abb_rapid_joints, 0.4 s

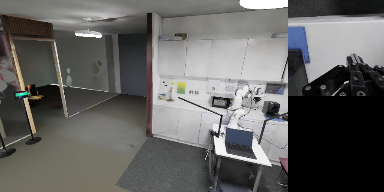R joints -8 -15 -32 -115 -10 107 -34, 361 -361 275, 5 -9 -99, 6 99 -9, 0. Camera -2589 581 1160, 88 36 -30, 37 -93 0
MoveAbsJ [-8.3,-15.5,-32.3,-115.3,-9.9,106.6,-34.3], vmax, fine, tool0;
g_MoveTo 0.5;

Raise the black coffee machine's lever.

MoveAbsJ [-8.4,-3.8,-38.7,-104.5,0.6,109.8,-44.6], vmax, fine, tool0;
g_MoveTo 0.4;
